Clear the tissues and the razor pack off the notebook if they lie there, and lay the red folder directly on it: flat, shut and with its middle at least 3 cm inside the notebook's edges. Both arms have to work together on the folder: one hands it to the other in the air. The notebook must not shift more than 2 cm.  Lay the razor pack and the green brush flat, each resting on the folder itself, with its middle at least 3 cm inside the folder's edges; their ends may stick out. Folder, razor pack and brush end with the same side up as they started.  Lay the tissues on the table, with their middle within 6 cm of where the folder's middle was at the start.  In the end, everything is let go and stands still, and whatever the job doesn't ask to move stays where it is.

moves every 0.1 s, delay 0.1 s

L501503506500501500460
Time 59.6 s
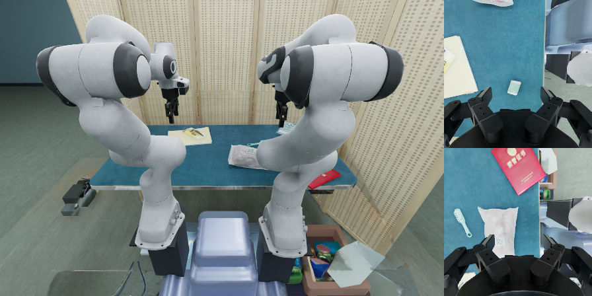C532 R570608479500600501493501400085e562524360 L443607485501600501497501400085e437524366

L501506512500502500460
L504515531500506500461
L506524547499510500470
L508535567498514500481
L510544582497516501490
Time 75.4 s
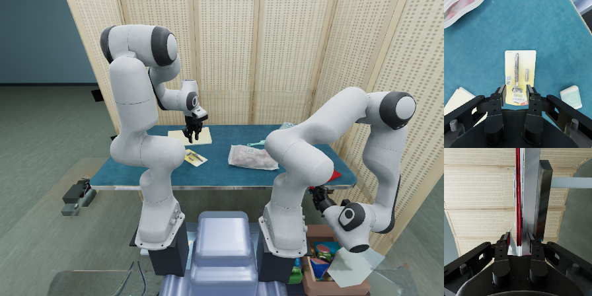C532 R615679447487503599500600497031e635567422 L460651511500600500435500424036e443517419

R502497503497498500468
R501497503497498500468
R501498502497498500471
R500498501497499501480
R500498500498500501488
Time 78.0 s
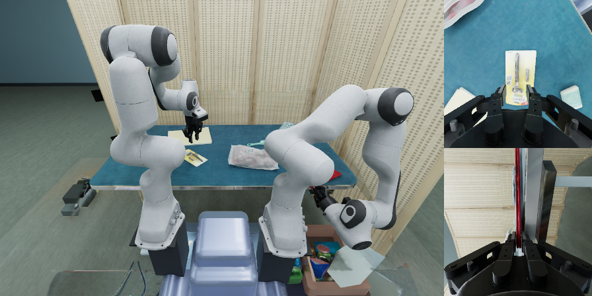C532 R616678448485505599500600495009e633564423 L461651511500600500435500424036e443517419

hold
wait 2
R499495500 L500495500499497501514
R499490500 L501490501497493502514
R497476503 L502477504493484504510
R494461506500498499491 L503464507489477507500
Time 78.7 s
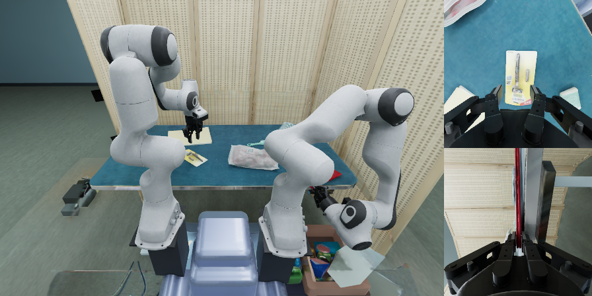C532 R616678448485505599500600495009e633563423 L461650511500600499439499421049e443518419

R485441516500495499491 L504455512484468508500
R477425529500491499491 L505451515481462509500
R464415547502485498491 L505457517478458508500
R452411560503481498491 L507467519476456506500
R439418568504477498491 L508479520475455502500
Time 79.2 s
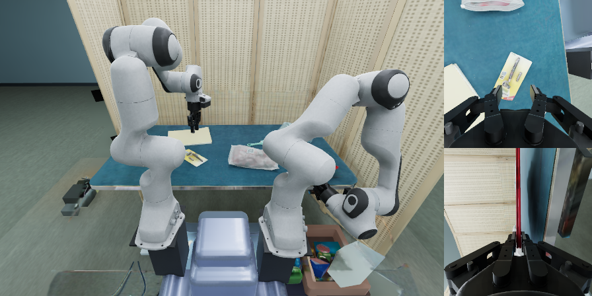C532 R611666452477507597499600492009e622549424 L463635514498598479480479404050e443518422

R430426570505475499491 L507486521474454499500
R422437569505474499491 L507491521474454496500
R418447567505473499491 L507492521474454493500
R417457566505473500491 L508492521475455490500
R416464565505473500491 L509491520477455488500
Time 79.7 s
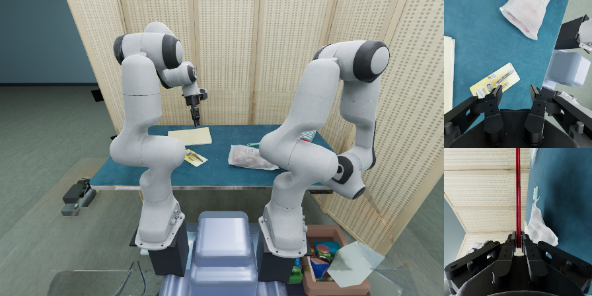C532 R589648475447506585501600494009e597528423 L466631519522588457534452419050e442524438

R415470562504473501491 L509490520479456485500
R415475561504472501491 L510489519481456483500
R416479559504472501491 L510487517483456481500
R416483558504472501491 L510487516485456479500
R415487556503472501491 L510488514488456478500
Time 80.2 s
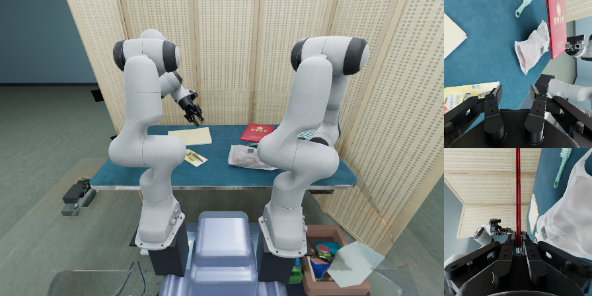C532 R560641496421503561501600497009e584526429 L470631528563569465558428462050e438528446

R414491555503472502491 L510490514491456478500
R419494550502474502491 L509491512495459480500
R424495545502476502491 L509489509497462482500
R442496535502482502491 L508486504499472486500
R456495525502486502491 L507484501500480490500
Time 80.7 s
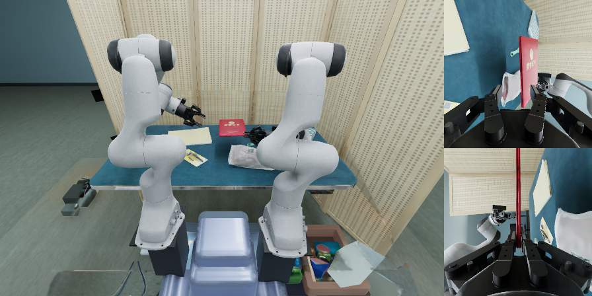C532 R532640513405503532502600498009e577531441 L473632536588547501547412501050e434528444

R474494514502491502491 L504483498502489494500
R485492506502495502491 L503484497503494497500
R489491500502496502491 L503485496503498498500
R490488497502496502491 L503486497503499498500
R490487497503496502491 L503487497503500498500
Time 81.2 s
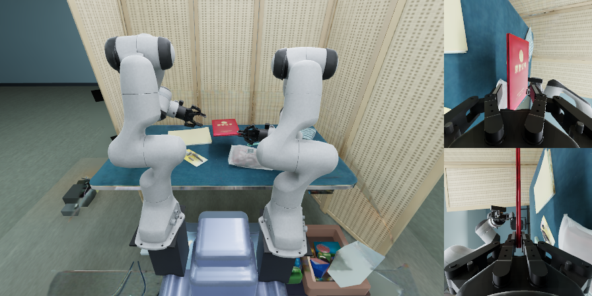C532 R526642519403502526501600497009e575535447 L474631537590542512541409508050e435526441

R490486497503496502491 L503487497503500499500
R490486497503497502491 L502489497503500499500
R491488497502498501491 L501492497
R494491497 L500496498
R497494497
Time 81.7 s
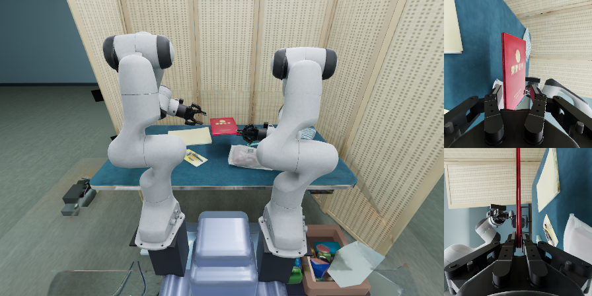C532 R523640519403500523500600499009e574535447 L475628536590541513540409507050e435524439

R500496497
R501498497 L500502501
R502500497 L500502501
R502501497 L500501502
R502501498 L500501502
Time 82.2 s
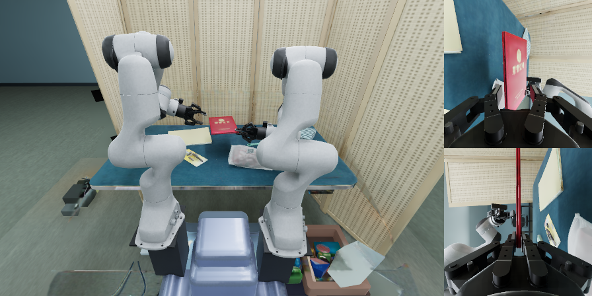C532 R522638518403500523500600500009e574534446 L475628536590541513540409506050e435524438

R502501500 L500501502
R502500501 L500501502
R502500502 L500501502
L500501502
L500501502
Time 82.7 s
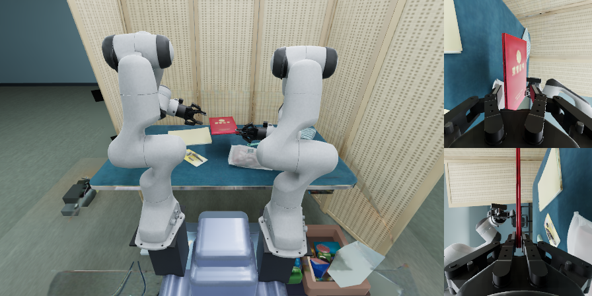C532 R523638518403500523500600500009e574534446 L475628536590541513540409506050e435524438

L500501502
L500501502
hold
hold
hold
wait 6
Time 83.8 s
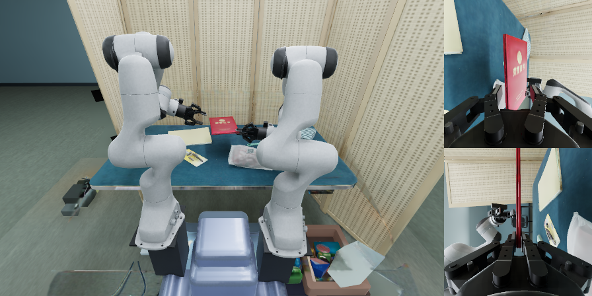C532 R523638518403500523500600500009e574534446 L475628536590541513540409506050e434524438

hold
L502505499500500495500
L503510499501500490500
L506520498503501479500
L508529497504501470500
L514529500504501470500
L520526504503501474500
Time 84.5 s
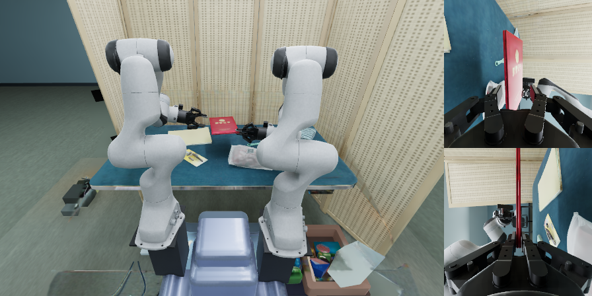C532 R523638518403500523500600500009e574534446 L477633536596523515523403504050e432529446

L528515507503501480500
L533504508503501485500
L528496507503501490500
L521492505502501494500
L511492502502501497500
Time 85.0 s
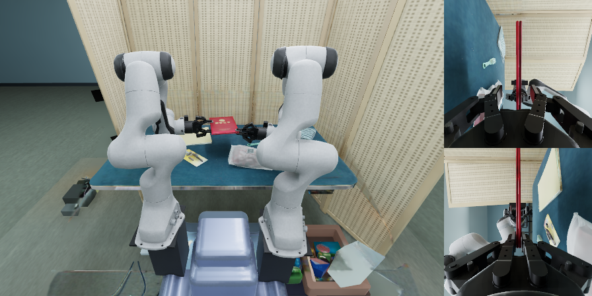C532 R523638518403500523500600500009e574534446 L487640537599503516502400501050e430540459

L505493500
L501495499
L500495498
L501496498500501498460
L501496498500501498460
